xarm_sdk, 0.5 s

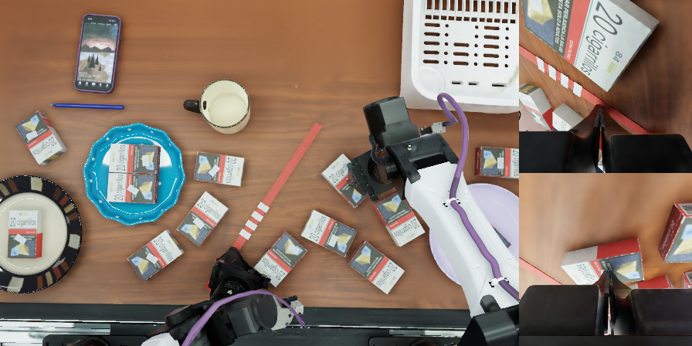R 327 -184 36, 2 -1 -100, -89 -46 -2, 0. L 184 45 15, 44 -29 -85, -83 24 -51, 0. Camera 278 -22 844, 8 2 -100, 0 -100 -2
right.set_servo_cartesian([326.8, -183.5, 35.8, -178.9, -0.9, -62.5])
right.set_gripper_position(0)
left.set_servo_cartesian([184.3, 44.9, 15.1, -149.3, -7.6, -110.8])
left.set_gripper_position(0)

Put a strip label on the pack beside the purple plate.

right.set_servo_cartesian([326.2, -165.1, 94.9, -175.4, -2.9, -59.5])
left.set_servo_cartesian([183.3, 46.8, 13.2, -150.4, -7.7, -110.4])
